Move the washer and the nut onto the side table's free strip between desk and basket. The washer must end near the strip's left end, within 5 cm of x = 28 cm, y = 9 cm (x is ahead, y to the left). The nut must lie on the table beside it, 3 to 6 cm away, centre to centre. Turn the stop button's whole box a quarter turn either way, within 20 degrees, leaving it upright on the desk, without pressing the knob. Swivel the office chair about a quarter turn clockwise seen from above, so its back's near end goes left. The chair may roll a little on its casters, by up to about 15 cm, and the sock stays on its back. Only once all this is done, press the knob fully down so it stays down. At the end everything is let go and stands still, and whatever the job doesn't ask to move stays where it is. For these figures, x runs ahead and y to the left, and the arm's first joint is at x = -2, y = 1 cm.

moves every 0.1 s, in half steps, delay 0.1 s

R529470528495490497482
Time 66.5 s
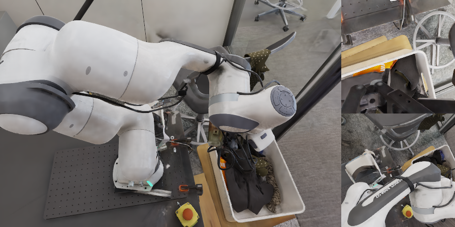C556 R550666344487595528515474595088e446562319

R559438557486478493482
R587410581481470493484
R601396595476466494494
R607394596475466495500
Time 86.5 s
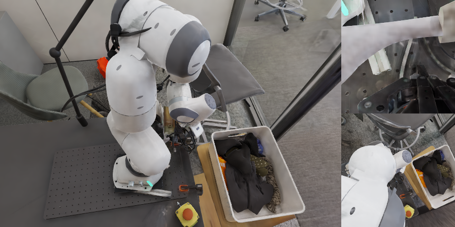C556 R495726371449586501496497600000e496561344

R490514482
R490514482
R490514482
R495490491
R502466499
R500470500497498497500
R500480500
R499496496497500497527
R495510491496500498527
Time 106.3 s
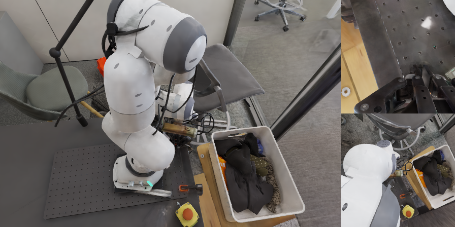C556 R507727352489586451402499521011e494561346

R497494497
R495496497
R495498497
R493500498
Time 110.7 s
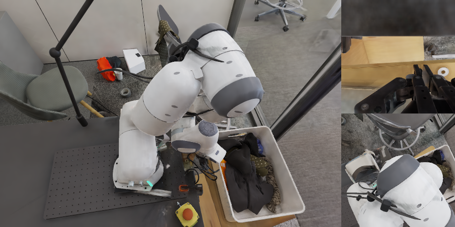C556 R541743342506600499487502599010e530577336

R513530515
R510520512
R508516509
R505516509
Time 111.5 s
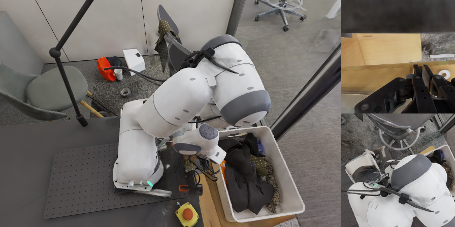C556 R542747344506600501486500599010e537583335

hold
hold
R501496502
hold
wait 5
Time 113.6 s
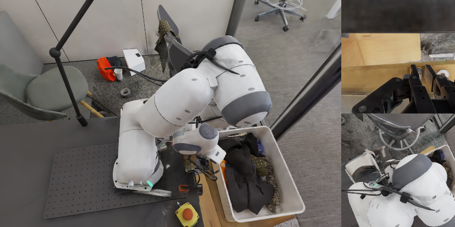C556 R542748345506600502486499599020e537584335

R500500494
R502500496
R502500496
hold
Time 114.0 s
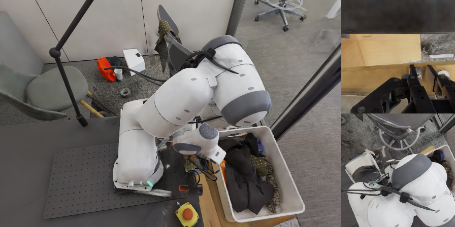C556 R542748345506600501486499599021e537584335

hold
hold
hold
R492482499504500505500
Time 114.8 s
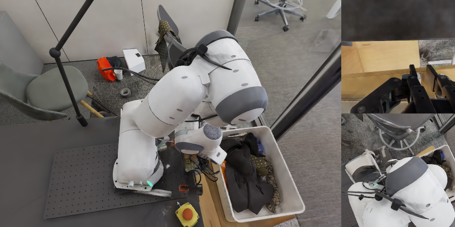C556 R539745345497600503488497599021e530577333

R472362479504484541500
R466356466496476542500
R464358457491472542500
R473378428486466536540
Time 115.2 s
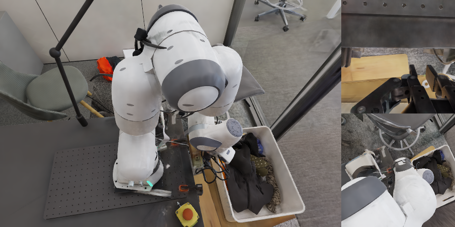C556 R534730344474597505485491598021e507562329

R484398401483462533540
R504434366481460524540
R516464340481458518540
R526484323484454516540
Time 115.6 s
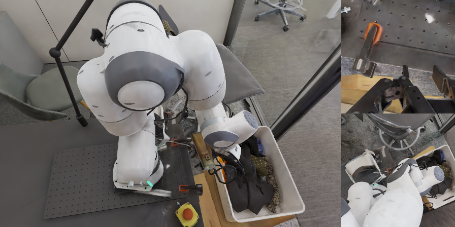C556 R528712330456589490467495594045e488557326

R528494319486454514539
R529498321487452516530
R531500322487452516522
R528506372492464512513
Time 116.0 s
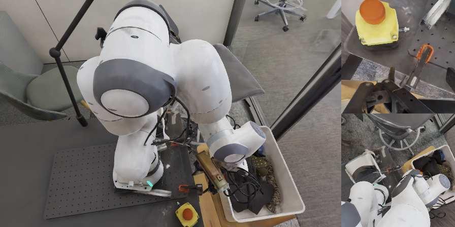C556 R530709305455585472448500585079e488557323

R524510423495478510500
R520512462500486506500
R519512479500488506500
R519512482501490504500
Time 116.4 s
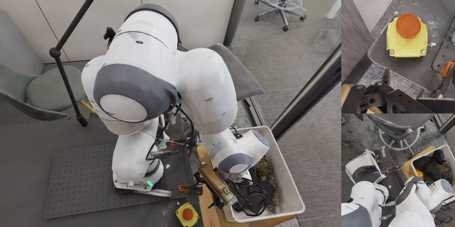C556 R531708294455582466441501580088e490557321

R519510482501490504500
R517510486500494503500
R512510490
R506508495
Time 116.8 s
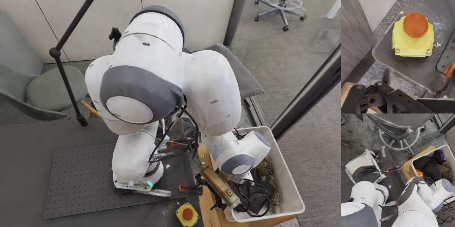C556 R533709292455582464438500578088e493558321

R503504500
hold
hold
hold
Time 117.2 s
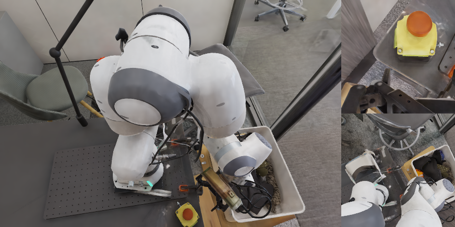C556 R533710292454581464437499578088e495558320

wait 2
R481518490
R463538478
R444554468
R432562466
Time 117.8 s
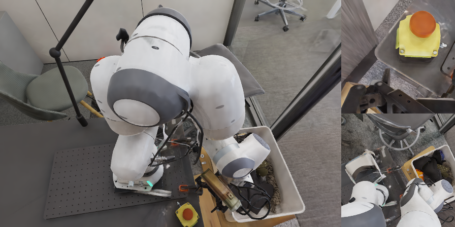C556 R532712290456582463436500577088e496558319

R432554466500506500500
R436542468500506500500
R442530468500506500500
R444522468499506498500
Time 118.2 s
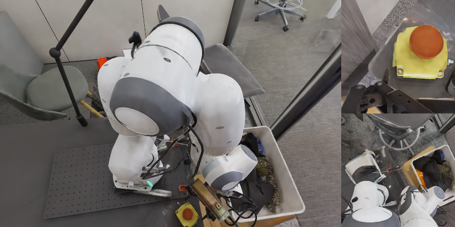C556 R523718284455582464436499577088e499560316

R459516480499506498500
R471510490499506498500
R484508500
R490506503
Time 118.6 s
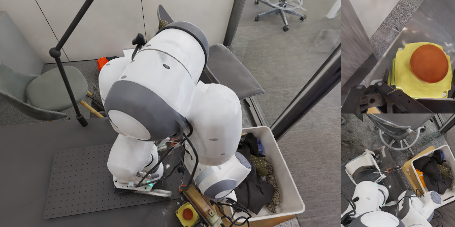C556 R518720280455582464437499577088e499560314

R491506505
R490506503
R493504504
R494504502
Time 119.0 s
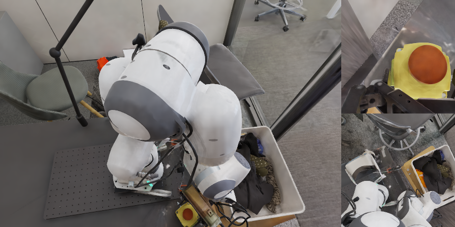C556 R518720280455582464437499578088e499560314

hold
hold
hold
hold
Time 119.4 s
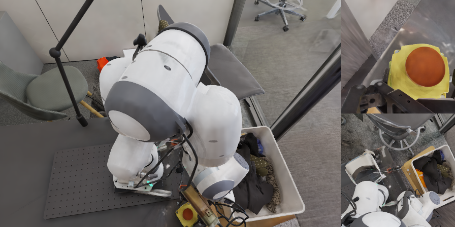C556 R517721281454582465438499579088e499560313

hold
hold
R502498499500500500460
R502498499500500500460
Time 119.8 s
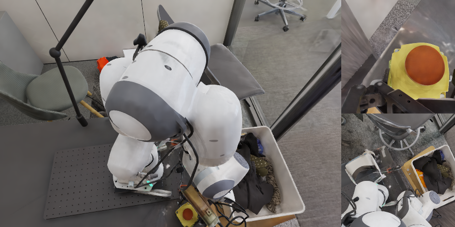C556 R517721281455582465438500578087e499560313

R502498499500500500460
R500498500500500500460
R499500498500500500460
R499500498500500500460
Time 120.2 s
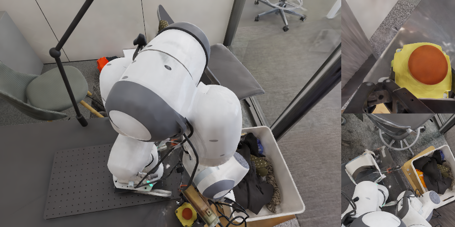C556 R517721281455582464438500578073e499560313

R499500498500500500460
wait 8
R501490502500504500490
R501482502500506500490
R501480502500526500490
R503476503500546500490
R504478502500570500490
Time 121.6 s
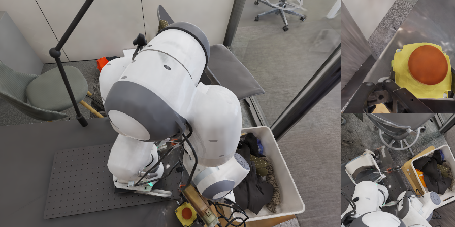C556 R517721281453582467443500582073e499560313

R508480501500584503490
R508486501500600503490
R508492501501610504490
R507498502501618504490
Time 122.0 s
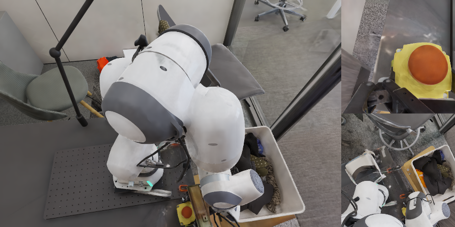C556 R517718282445583489481500598073e499560312

R508502504502620506490
R510504505502616506490
R511504507504614505490
R512504508504600505490
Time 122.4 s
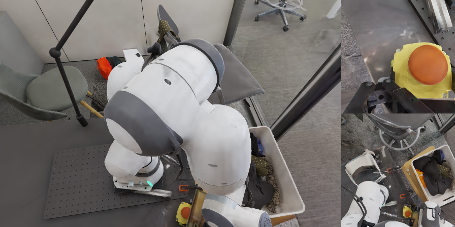C556 R517719282449583522540500592073e502562307

R512502508504588505490
R513502510507560505490
R515504511505534503490
R516504513505518503490
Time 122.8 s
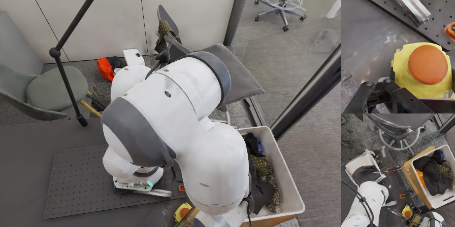C556 R516721281461583540572501569073e502563303

R517506514505510503490
R519506513504508502515
R519506513506506500515
R519506513506506500515
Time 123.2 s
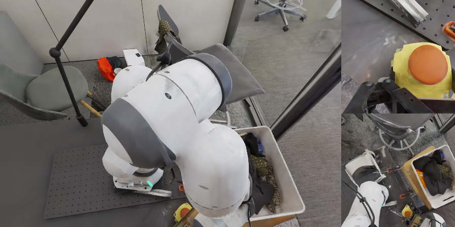C556 R516721281462583541574501567076e502564302

R519506513506506500510
R517504511506506500500
R516502510
R511500507
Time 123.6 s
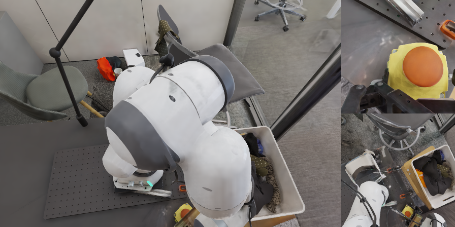C556 R517721282463582543576501565088e504564302

R504498505
R503496503
R500496503
hold
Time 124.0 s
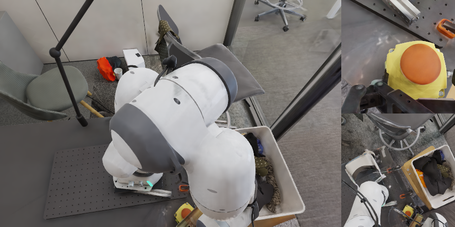C556 R519722283462581544577500564088e505565301

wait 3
R498482501499498498500
R497468503
R497456503499492498500
R496448501497488497500
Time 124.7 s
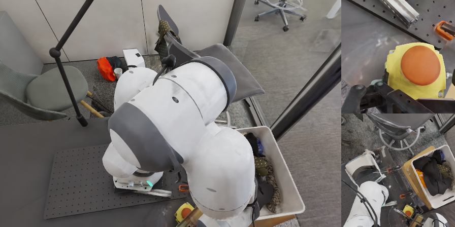C556 R519720283462581545577500564088e504564302

R493448498495466497500
R492452496492448494500
R490454501491432492500
R488454502489426491500
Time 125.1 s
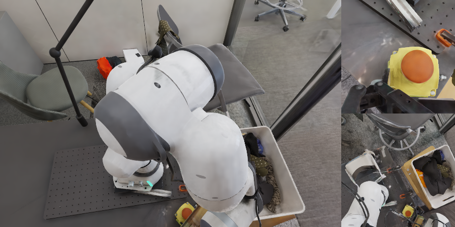C556 R520714282458582539566498575088e498561306

R483436504491422489460
R479418502492420488460
R480430501492426488460
R483450499493432485460
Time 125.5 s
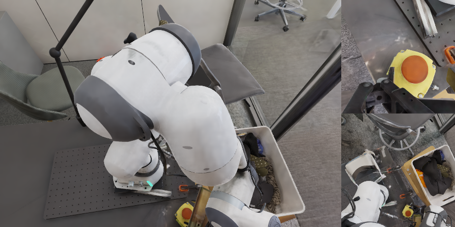C556 R519706283449584520534498594072e490558312

R484476500494446487460
R484494500495458491460
R489504499496474493460
R497508497495484494460
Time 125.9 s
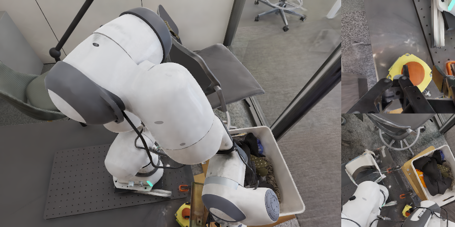C556 R517701283449586507510498599035e480556318

R500508494495488494469
R502506493495490494478
R503506495495492494488
R502506496495492494500
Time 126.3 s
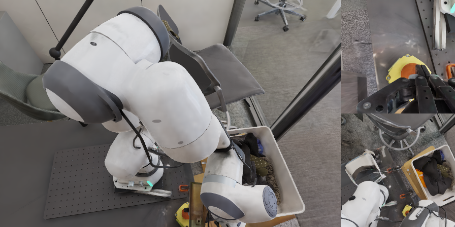C556 R517702283449586505507498600002e479556318

R500504497496494495500
R500502500496496495500
hold
hold
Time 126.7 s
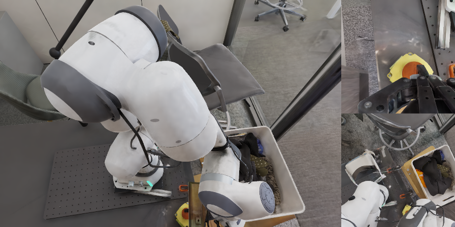C556 R517702282451587502503499600000e478556319

hold
hold
hold
hold
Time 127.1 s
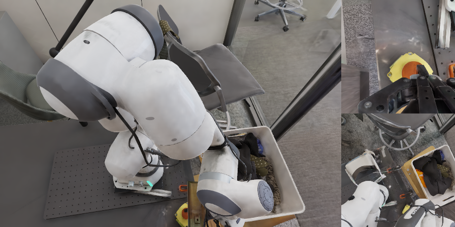C556 R517702282452588502503500600000e476556319

hold
hold
R497506497
R495512497
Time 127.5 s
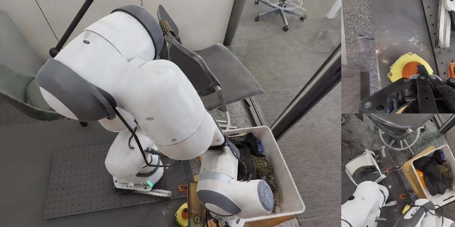C556 R517702282452588502503500600000e476556319

R493516495
R492520496
R493522495
R495522497
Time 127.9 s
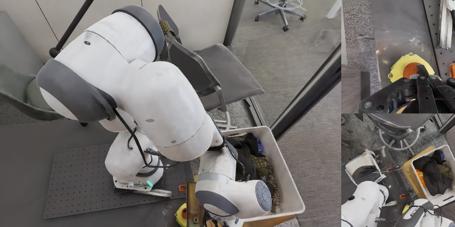C556 R516703282452588501503500600000e477556319

R496524495
R497524497
R497524497
R497524497
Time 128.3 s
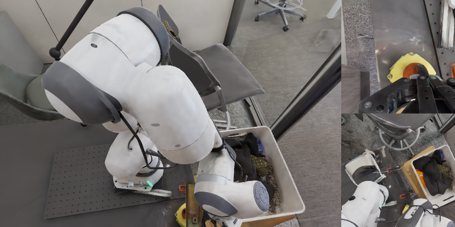C556 R516706282452588501503500600000e479556318

R497526497
R497528497
R500500500500500500500
hold
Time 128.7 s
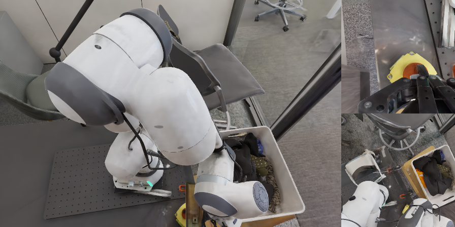C556 R516706282452588501503500600000e479556318

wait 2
R501486502
R503472503
R516446513500500500540
R527424522501500502540
R542412535501500502540
R554410546503502500540
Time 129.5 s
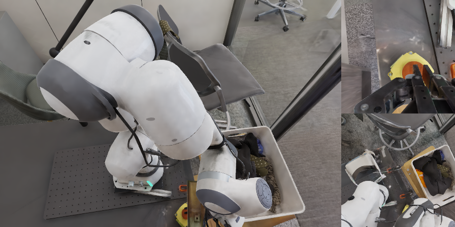C556 R517703282452588500502501600011e476556319

R550428544503502500540
R539444540504502502540
R525464529505504503534
R512478521505504503525
